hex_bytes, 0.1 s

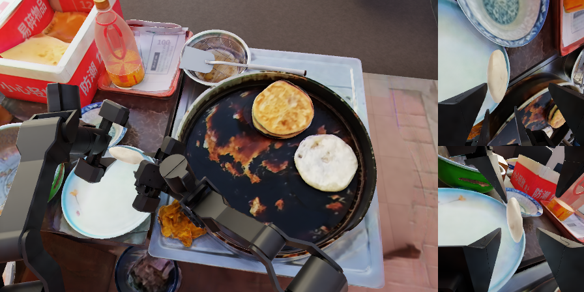R -195 658 289, -76 34 55, 43 -37 83, 48. L -249 625 332, 24 88 42, 42 -48 77, 86. Camera 753, 0 89 46, 100 0 0

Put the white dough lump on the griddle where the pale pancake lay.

7FE7F984F8077FC7F3784800800800800800800000
